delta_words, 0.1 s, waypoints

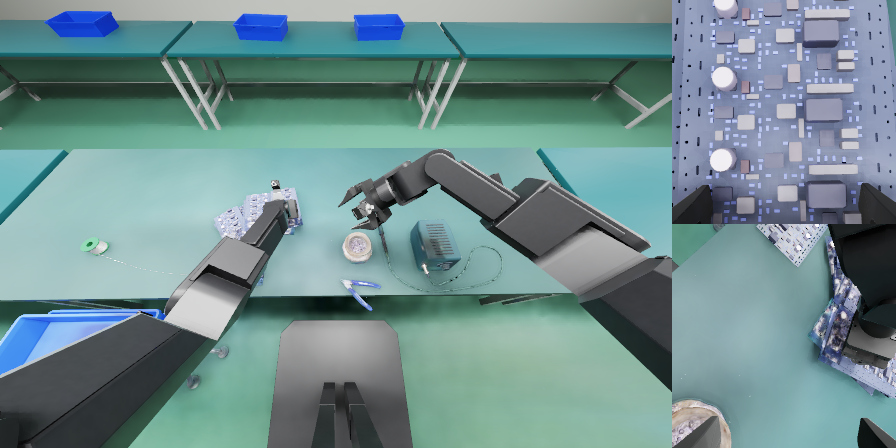R 36 428 272, -69 72 -4, -52 -46 72, 63. L -198 648 429, -11 84 52, 98 0 21, 66. Base. Camera 702, 1 87 50, 100 -1 0

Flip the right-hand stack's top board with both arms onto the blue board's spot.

R right 0 tipright 1 open 1 L right 2 up 4 close 40 B500500500
